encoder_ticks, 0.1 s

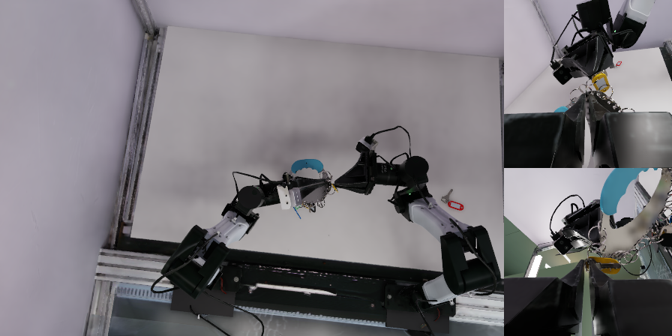R joints 20 101 44 56 -70 108, 274 -25 222, -1 100 0, -31 0 -95, 2. L joints -30 85 24 75 44 5, 266 26 216, 27 -95 19, -92 -31 -25, 2. Camera 11 173 1369, 23 3 -97, 11 -99 0
2277,3192,2551,2683,1256,3274,2,1709,3019,2320,2904,2544,2108,2

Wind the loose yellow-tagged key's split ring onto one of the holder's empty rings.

2278,3195,2548,2686,1257,3274,0,1709,3019,2320,2902,2545,2108,0
